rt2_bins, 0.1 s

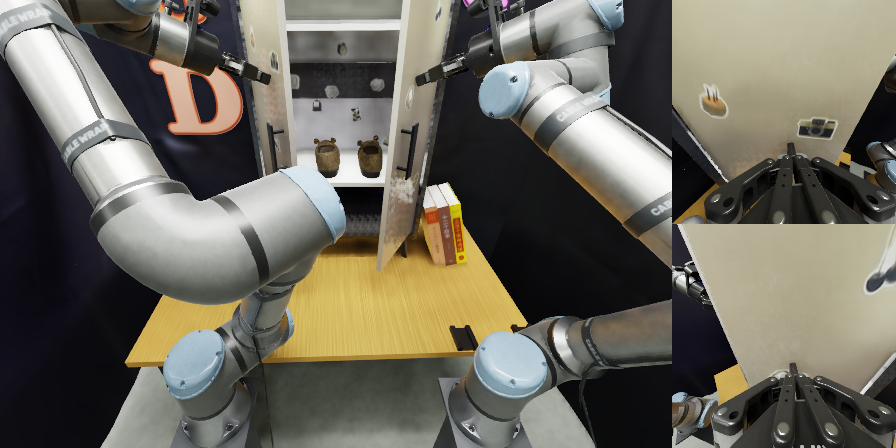R 399 -158 665, 55 71 -43, 79 -61 0, 0. L 403 190 668, 53 -74 -42, -81 -58 0, 1. Camera -342 28 791, 82 1 -57, 0 -100 0

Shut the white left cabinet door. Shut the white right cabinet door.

0 130 132 128 128 128 124 255 130 124 128 129 128 132 255
